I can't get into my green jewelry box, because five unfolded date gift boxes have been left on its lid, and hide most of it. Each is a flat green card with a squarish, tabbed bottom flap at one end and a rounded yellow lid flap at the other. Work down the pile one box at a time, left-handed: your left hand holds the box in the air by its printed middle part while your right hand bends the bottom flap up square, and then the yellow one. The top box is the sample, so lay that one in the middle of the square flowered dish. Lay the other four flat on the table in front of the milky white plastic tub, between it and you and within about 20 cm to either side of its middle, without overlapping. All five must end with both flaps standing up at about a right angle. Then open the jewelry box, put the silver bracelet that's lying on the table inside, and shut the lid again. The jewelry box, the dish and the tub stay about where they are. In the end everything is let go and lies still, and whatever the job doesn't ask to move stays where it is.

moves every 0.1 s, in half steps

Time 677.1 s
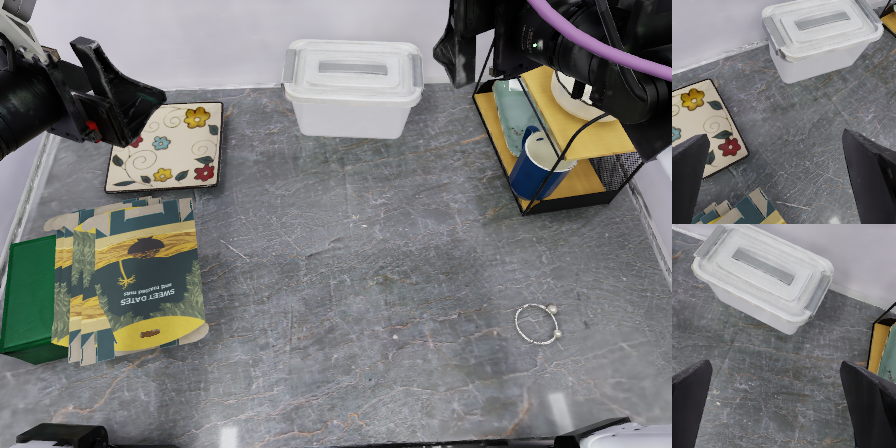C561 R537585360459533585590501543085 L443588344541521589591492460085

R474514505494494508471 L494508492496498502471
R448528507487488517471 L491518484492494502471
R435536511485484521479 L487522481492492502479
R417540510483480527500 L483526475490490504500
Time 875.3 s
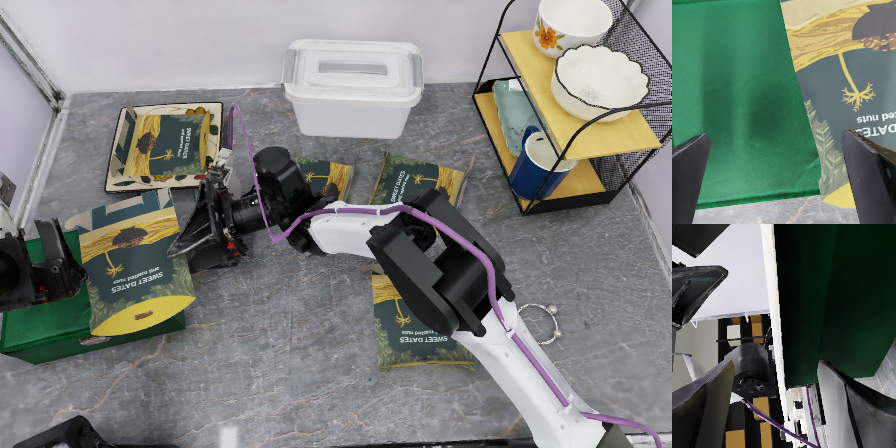C561 R438653321404508473509599495057 L403641310490574566599499515083

R471488517504508506500 L522438501512518507500
R483500521500510504500 L520444503512516507500
R485504521500510502500 L520438505516516509500
R487504521500510502500 L516432509518516509500
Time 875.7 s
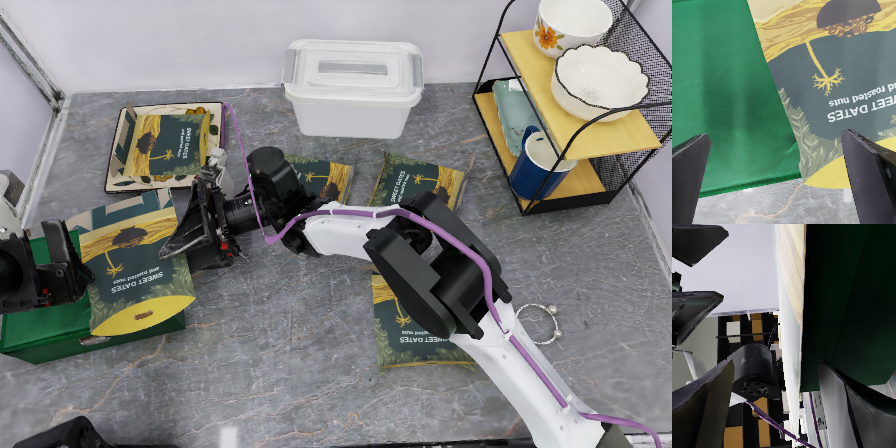C561 R437652321404507473508600496057 L408638308496574567600498508083

R487504521500510504500 L510434508518514509500
R489502517500508504500 L508440508516512509500
R491500512 L506446508516510509500
R496496506 L508446508515510511500
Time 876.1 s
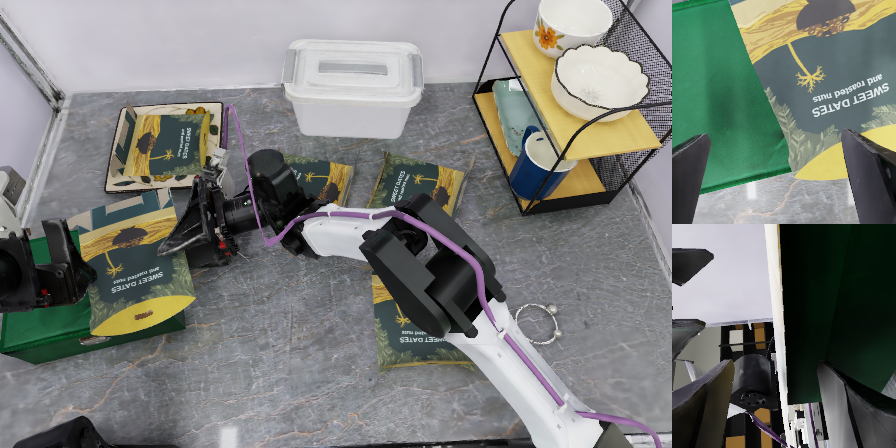C561 R435654323403506476508600495057 L410635308499572569600497504083

R498490504 L506444510515510511500
R500492500 L504444510515510511500
R500496500 L497450512516506509500
L494454510514504509500
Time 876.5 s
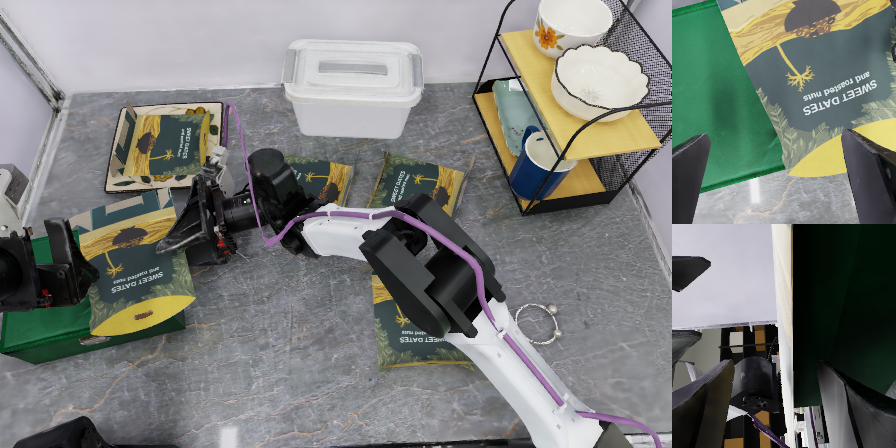C561 R435653323403505477507600495057 L412633308501571570600498501083

L493458512514504509500
L491458512512504509500
L491458512513504511500
L489458512513502511500
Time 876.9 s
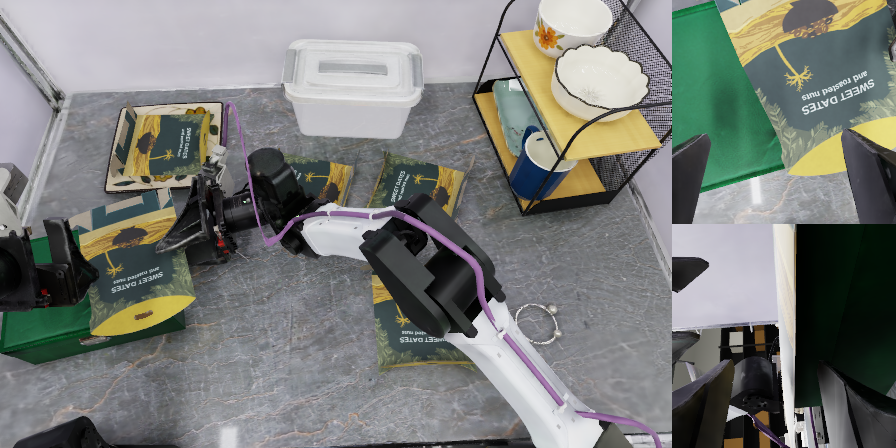C561 R435653323403505477506600495057 L412632308501570571600499500083

L491464512512502509500
L492476508508500506500
L494488506
L498498504
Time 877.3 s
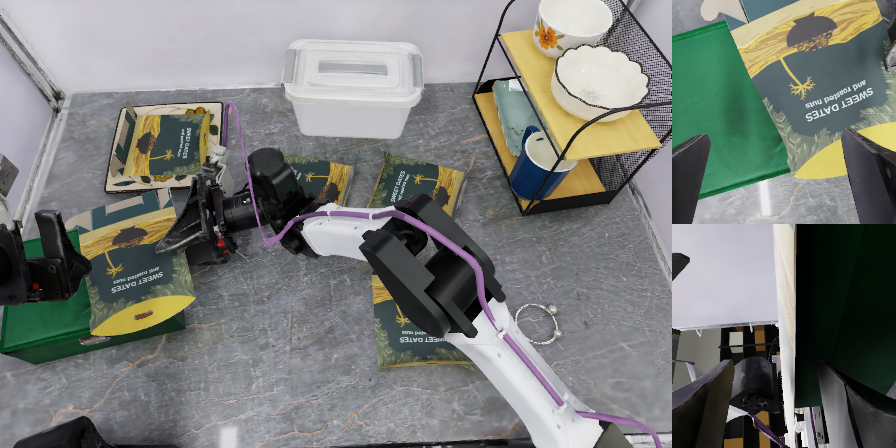C561 R435653323403505477506600495057 L411628309500567574600501498083

hold
L496500502
L496500502
L496500502
hold
L496500502
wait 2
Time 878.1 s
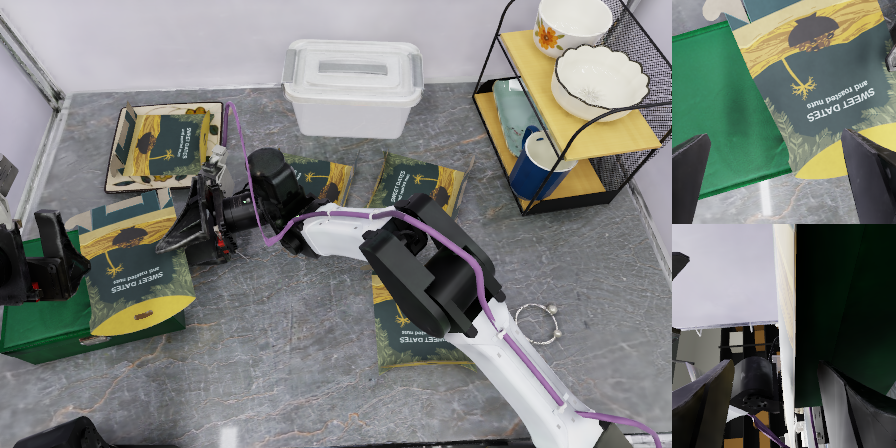C561 R435653323403505477506600495057 L411628309500567574600502499083

hold
hold
hold
R500500504500500498460
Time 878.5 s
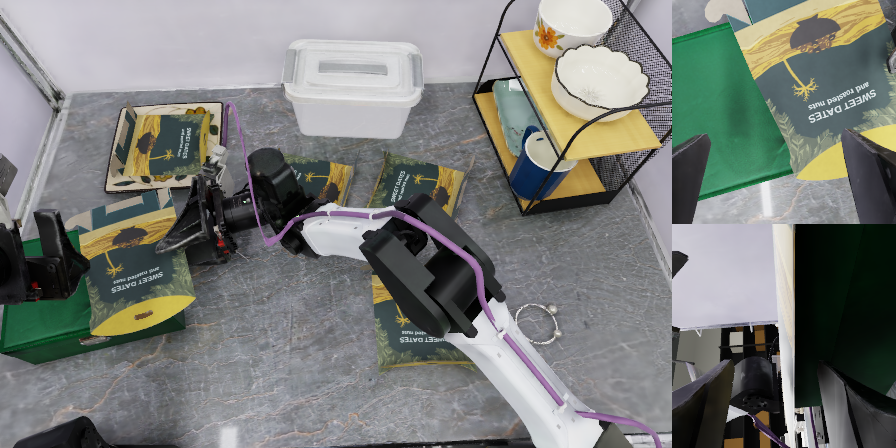C561 R435653323403505477507600495051 L411628309499567574600502499083

R499500512502500500460
R501500514502500500460
R501502512502500500481
R506514508500500498488
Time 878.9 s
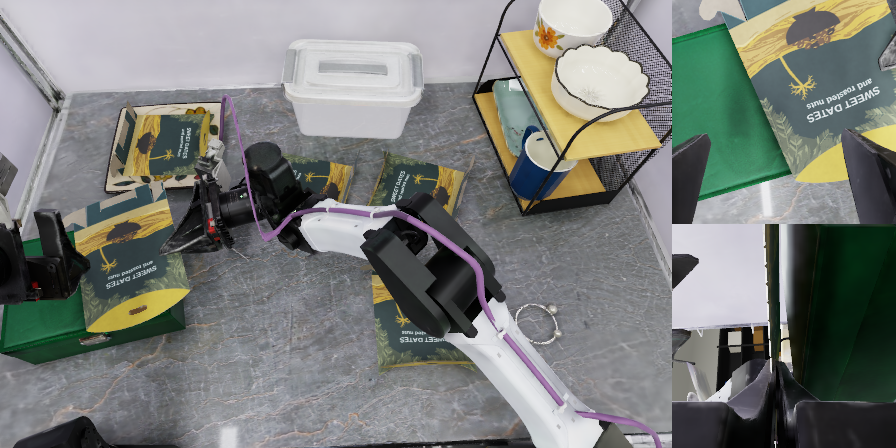C561 R434650324403505477506600497002 L411628309499567574600502499083

R506518506
R508518506
R508516506
R506516506
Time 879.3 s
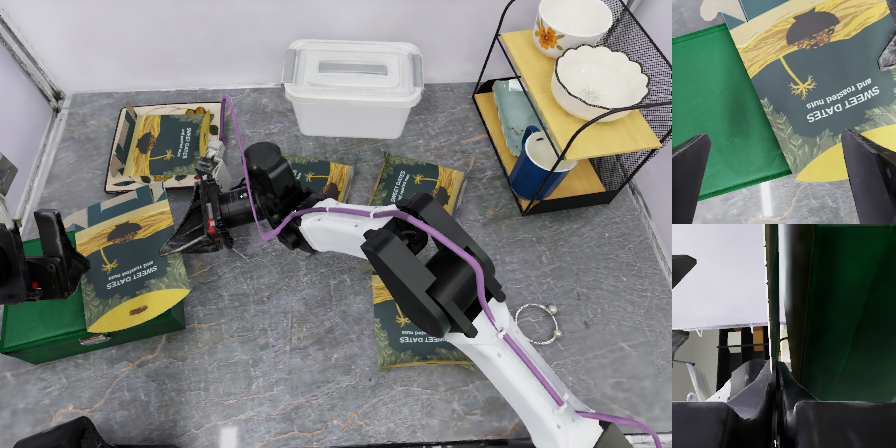C561 R434651324403505477506600496002 L411628309499567574600502499083

R506516506
R506514504
R504506502
R502502500
